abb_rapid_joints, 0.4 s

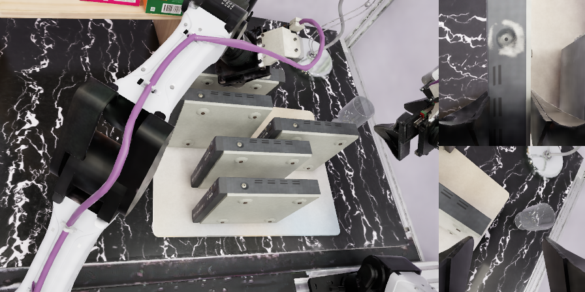R joints -8 48 57 -40 -18 -40, 271 -306 280, 85 21 -48, 44 -79 43, 67. L joints -35 131 126 -48 31 51, 426 -71 170, 13 -71 -69, -97 4 -22, 33. Camera 5 202 697, 42 -33 -85, -14 -94 29
T_ROB_R: MoveAbsJ [-7.7,47.9,57.1,-40.4,-18.1,-39.6], vmax, fine, tool0;
T_ROB_R: g_MoveTo 67.5;
T_ROB_L: MoveAbsJ [-35.4,131.4,126.3,-48.2,30.8,51.1], vmax, fine, tool0;
T_ROB_L: g_MoveTo 32.5;

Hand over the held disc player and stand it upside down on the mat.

T_ROB_R: MoveAbsJ [-6.3,44.0,55.3,-42.4,-20.9,-45.7], vmax, fine, tool0;
T_ROB_R: g_MoveTo 87.2;
T_ROB_L: MoveAbsJ [-35.8,124.1,127.0,-47.5,29.1,52.2], vmax, fine, tool0;
T_ROB_L: g_MoveTo 0.0;
